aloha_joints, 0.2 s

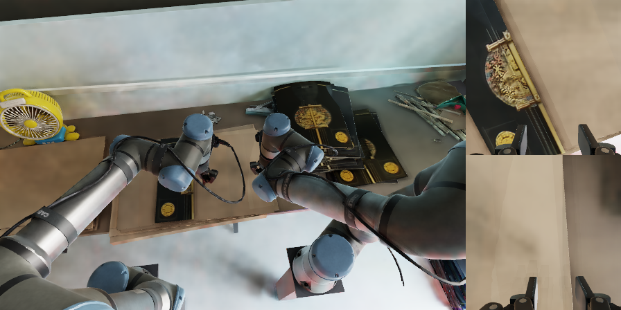R joints -51 -80 -137 -54 92 40, 342 -199 88, 0 0 -100, -2 -100 0, 40. L joints -115 -80 -121 -70 99 -1, 308 61 179, 5 13 -99, -42 -90 -13, 52. Camera -136 -37 1024, 53 -4 -85, -11 -99 -2
[-2.013, -1.398, -2.119, -1.226, 1.722, -0.009, 0.60, -0.896, -1.391, -2.394, -0.937, 1.601, 0.700, 0.46]

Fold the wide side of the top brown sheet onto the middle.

[-2.044, -1.388, -2.127, -1.217, 1.750, -0.003, 0.40, -0.899, -1.396, -2.399, -0.926, 1.603, 0.696, 0.46]
